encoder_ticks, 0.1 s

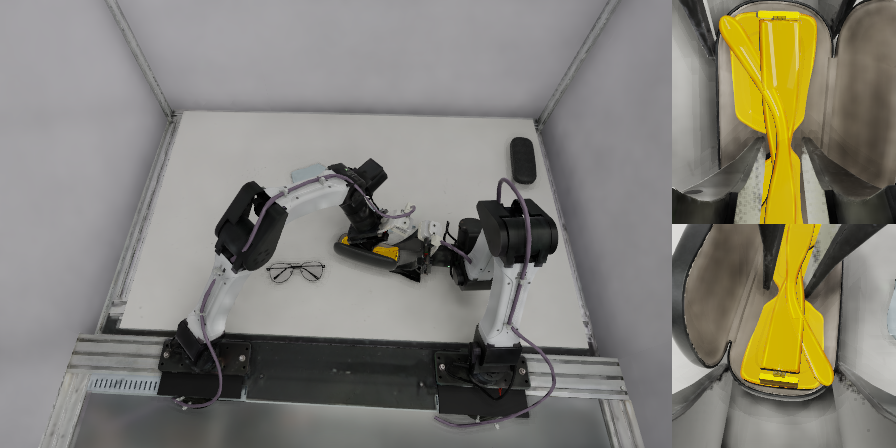R joints 5 119 23 67 -77 -28, 263 -124 17, 12 99 -12, 99 -12 0, 60. L joints -44 131 102 -50 35 51, 276 -60 27, -31 -50 -81, -95 22 22, 23. Camera -182 -12 960, 49 4 -87, 5 -100 -2
2103,3404,2305,2814,1168,1728,60,1547,3540,3205,1484,2450,2630,23

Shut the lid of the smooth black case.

2103,3404,2305,2814,1168,1728,55,1552,3493,3224,1445,2445,2644,25
